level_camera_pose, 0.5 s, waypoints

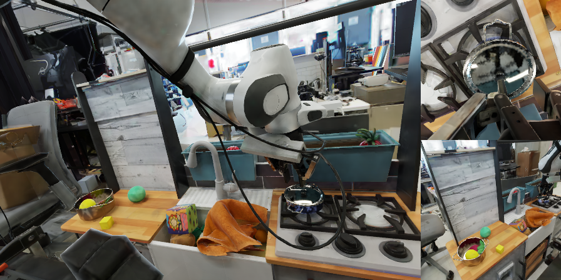R 171 306 491, 15 98 15, -70 -1 71, 38. Camera 411, -6 30 95, 98 19 0
R543576373515598515430499571038

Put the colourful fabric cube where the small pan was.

R489573380508600505411505545089
